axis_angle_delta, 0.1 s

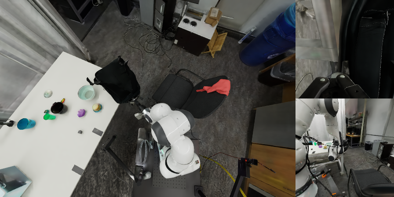R 463 388 56, 64 75 -18, 12 14 98, 55. Camera 204 218 1089, 27 3 -96, 9 -100 0

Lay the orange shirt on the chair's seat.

position: 0.2 0.2 -0.1; rotation: -0.32 -0.79 -0.51 0.2; gripper: 5.6
